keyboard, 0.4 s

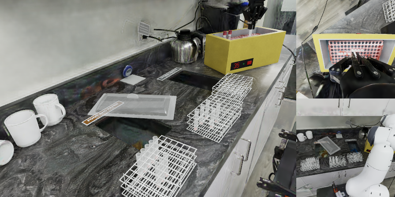R 496 216 1043, -1 100 0, -93 0 -36, 12. Camera 414, -3 49 87, 100 7 0

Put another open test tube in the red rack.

> a1 f7 s1 x12
